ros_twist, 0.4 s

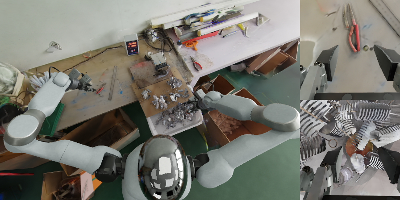R 390 -260 -4, 7 19 -98, 59 -80 -12, 52. L 503 470 94, 32 -26 -91, -64 -77 -1, 54. Camera 31 37 1090, 37 1 -93, 4 -100 1

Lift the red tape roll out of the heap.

right_twist: {linear: {x: -0.005, y: 0.005, z: -0.046}, angular: {x: 0.00, y: 0.02, z: -0.01}}
right_gripper: {position: 0.051}
left_twist: {linear: {x: 0.000, y: 0.000, z: 0.000}, angular: {x: 0.00, y: 0.00, z: 0.00}}
left_gripper: {position: 0.055}
